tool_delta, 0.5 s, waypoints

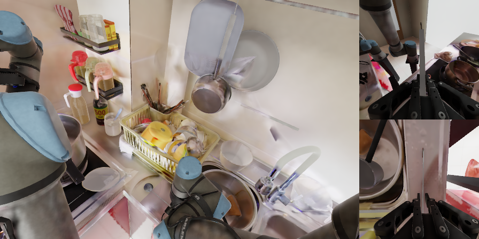R 96 752 334, 0 100 0, -61 1 -80, 18. L -418 431 362, 13 59 -79, -99 0 -16, 17. Camera 772, 9 62 77, 99 -15 0

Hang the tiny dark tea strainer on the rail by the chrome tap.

R500500502499500500482 L536482475471471526483
